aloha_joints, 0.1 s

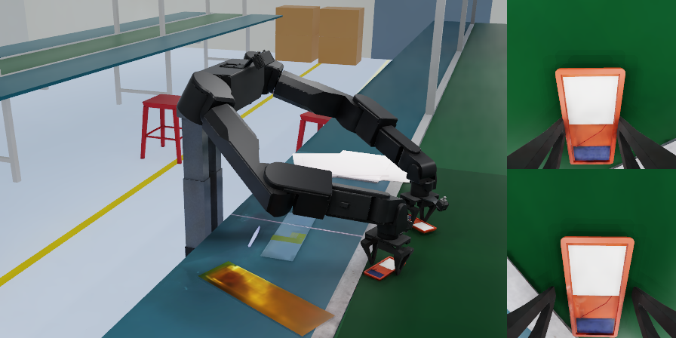R joints -60 28 67 -52 -55 45 75, 648 -223 8, -1 1 -100, 92 -39 -1, 77. L joints 70 -10 -91 45 79 -2 -72, 688 76 13, 0 -2 -100, -62 -78 2, 52. Torso joints 100. Base. Camera 854 -1656 793, -35 87 -34, 93 38 0
[1.215, -0.175, -1.583, 0.787, 1.374, -0.031, -1.265, 0.52, -1.040, 0.486, 1.165, -0.911, -0.953, 0.788, 1.317, 0.77, 0.100, 0.000, 0.000, 0.000]

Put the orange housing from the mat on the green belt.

[1.214, -0.172, -1.605, 0.783, 1.388, -0.032, -1.250, 0.11, -1.040, 0.486, 1.166, -0.907, -0.953, 0.788, 1.314, 0.77, 0.100, 0.000, 0.000, 0.000]
